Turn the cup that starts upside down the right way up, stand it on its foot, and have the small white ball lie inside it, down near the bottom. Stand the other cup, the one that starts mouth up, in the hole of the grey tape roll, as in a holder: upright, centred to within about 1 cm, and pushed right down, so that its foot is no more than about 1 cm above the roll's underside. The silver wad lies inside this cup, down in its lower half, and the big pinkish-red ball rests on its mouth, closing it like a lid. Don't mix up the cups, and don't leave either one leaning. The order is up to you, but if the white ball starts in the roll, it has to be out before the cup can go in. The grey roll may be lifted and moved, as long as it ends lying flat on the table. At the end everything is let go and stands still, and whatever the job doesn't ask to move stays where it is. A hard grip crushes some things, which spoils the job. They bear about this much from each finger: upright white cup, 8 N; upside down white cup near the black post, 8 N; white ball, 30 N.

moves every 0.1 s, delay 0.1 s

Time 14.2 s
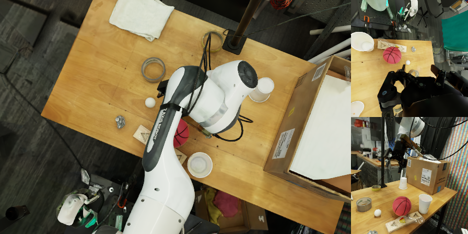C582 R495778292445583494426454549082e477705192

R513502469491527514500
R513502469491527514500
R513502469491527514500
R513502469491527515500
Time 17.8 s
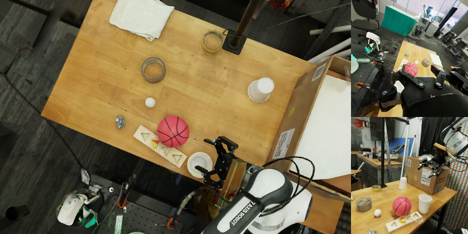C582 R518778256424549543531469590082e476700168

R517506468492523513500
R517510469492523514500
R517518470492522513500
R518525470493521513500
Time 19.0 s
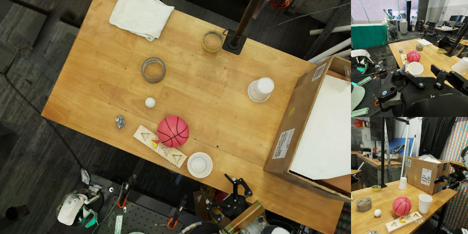C582 R531799234442539571577500563082e478700163

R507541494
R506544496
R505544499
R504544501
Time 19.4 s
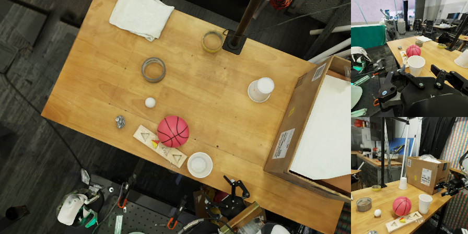C582 R532810233443539572579502561082e483701167

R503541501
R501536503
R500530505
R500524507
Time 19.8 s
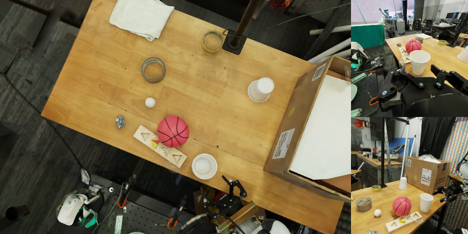C582 R531820233443538573580503560082e490704173

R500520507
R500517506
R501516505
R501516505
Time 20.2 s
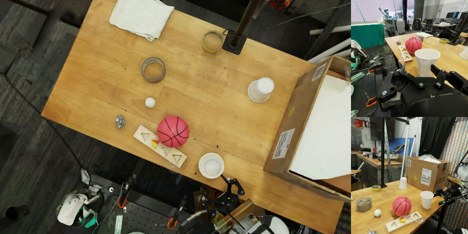C582 R530824234443538573580503560082e493705176

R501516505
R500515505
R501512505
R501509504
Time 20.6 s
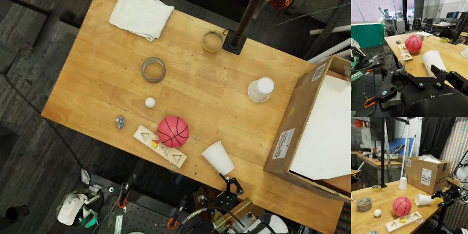C582 R530827235443538573580503560082e494706178

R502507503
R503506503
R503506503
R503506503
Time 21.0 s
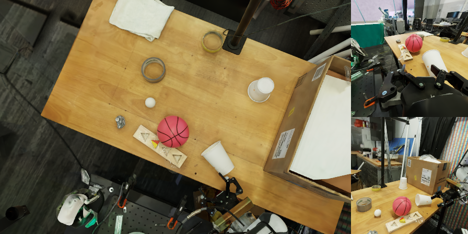C582 R530828235443538573580503561082e495707178

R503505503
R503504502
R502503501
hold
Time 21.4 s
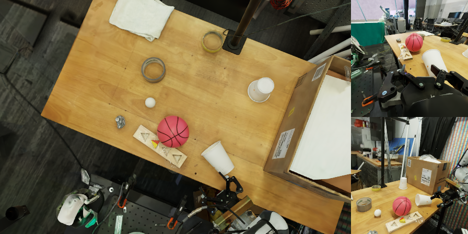C582 R530829236442539572578501562082e496707180

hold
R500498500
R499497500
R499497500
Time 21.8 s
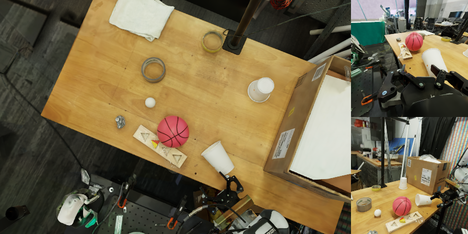C582 R531830236442539572578501563082e496707180

R499497500
R499497500
R499497500
R499497500
R499497500
R497486498
R495474497500501501500
R498460499494501497500
R499450500489501493500
R502453503483502487500
R502460507480502484500
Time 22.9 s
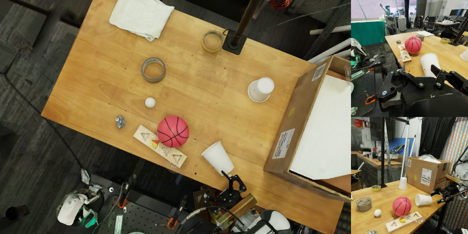C582 R532821237443544569578502563082e489704174

R501473509478502482500
R500485509478502482500
R502495509477502482500
R504501508477502482500
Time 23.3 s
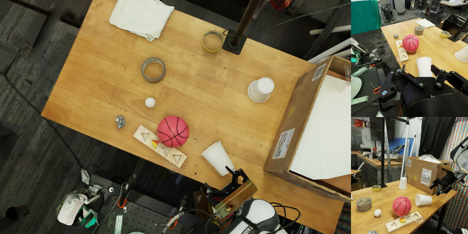C582 R534812241454568557578502562082e474699163

R506504507477502482500
R507505508477502482500
R508506508478502482500
R510505509478502482500
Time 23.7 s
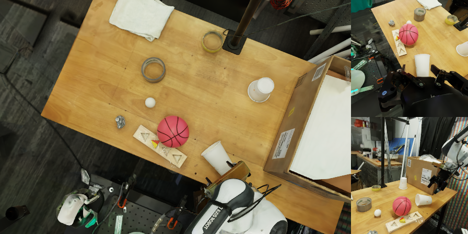C582 R536812244465584541579503561082e468699161

R511504509478501481500
R513503510478501481500
R514502512479501481500
R515503513479501482500
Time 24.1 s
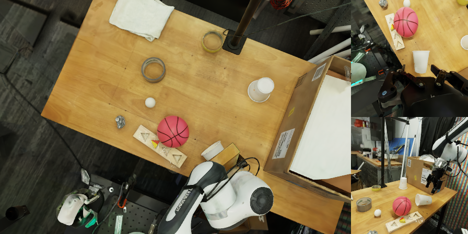C582 R538814246483597518580503560082e466699163

R516506512479501482500
R517509512479501482500
R515512510479501483500
R513513508481500485500
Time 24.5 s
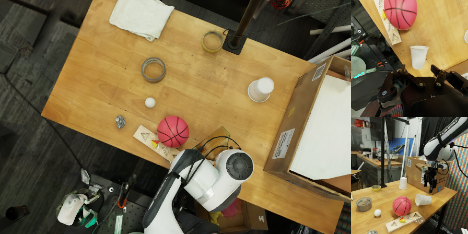C582 R540815248501600497581501559082e467699168

R511512505484500489500
R509511502486500491500
R509509501487500492500
R508508500487500491500
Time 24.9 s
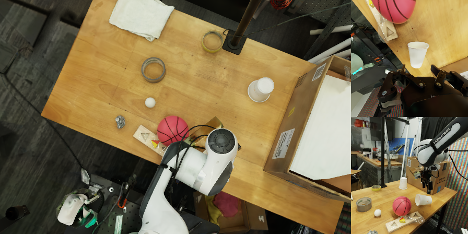C582 R541819249512598483581500559082e470700173

R506508501487500492500
R504505502491500494500
R503503504494500497500
R504501503496500498500
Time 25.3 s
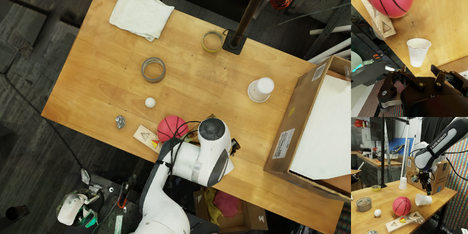C582 R542821249517595475581500559082e471700176

R504499502497499499500
R503499502497499499500
R503499502497499499500
R502499502
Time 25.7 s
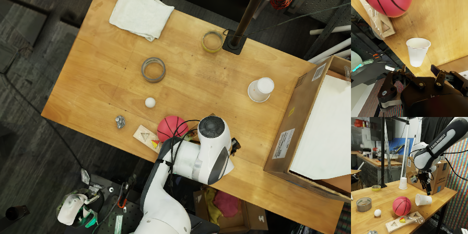C582 R543821249518595473581501558082e472700178

R501500503
hold
hold
hold
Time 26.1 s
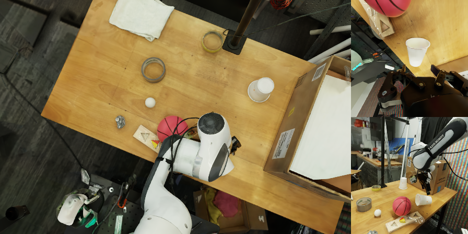C582 R543821250519594472581501559082e473701179

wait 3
R500512499
R500524500500499499500
R500536500
R500544502502498499500
